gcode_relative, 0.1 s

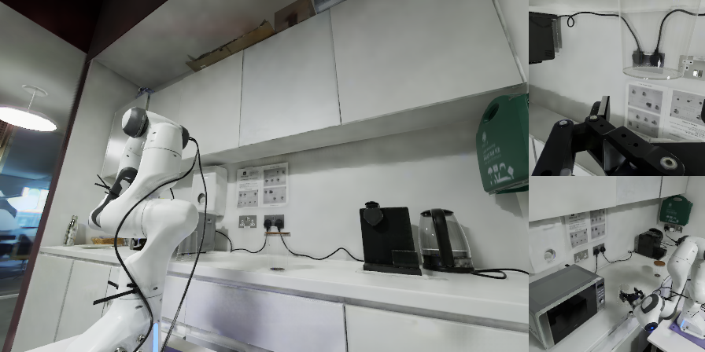R 335 311 555, 85 -53 -6, 53 85 -1, 88. Camera -365 -583 530, 83 49 26, 50 -86 2

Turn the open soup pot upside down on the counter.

G91 G1 X0.3 Y-0.9 Z-1.1 A0.0 B0.0 C0.0 S87.5
